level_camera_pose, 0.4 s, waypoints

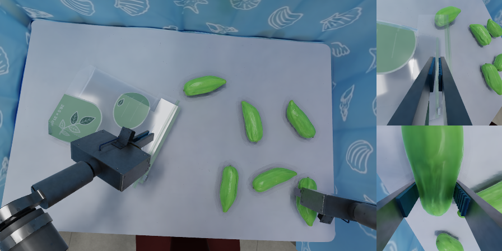R 379 602 -133, 0 100 0, -98 0 20, 49. L -89 533 32, 49 78 40, 85 -32 -42, 5. Camera 637, 4 99 12, 100 -4 0
R595650217500600500402500520049 L478633258549578540585468458005

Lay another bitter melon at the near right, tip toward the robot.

R595651216500600500402500521067 L478633258549578540585468458000
